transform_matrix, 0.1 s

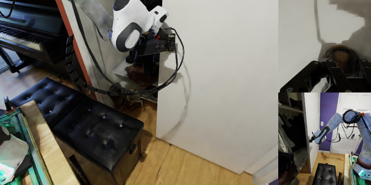R 770 -44 173, 70 -5 -71, -33 87 -38, 33. Camera 219 -487 548, 44 57 -70, 76 -65 -5
matrix: -0.632 -0.327 0.703 0.770 -0.498 0.866 -0.045 -0.044 -0.594 -0.379 -0.710 0.173; gripper: 0.033

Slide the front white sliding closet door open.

matrix: -0.619 -0.333 0.711 0.766 -0.478 0.878 -0.004 -0.004 -0.623 -0.342 -0.703 0.184
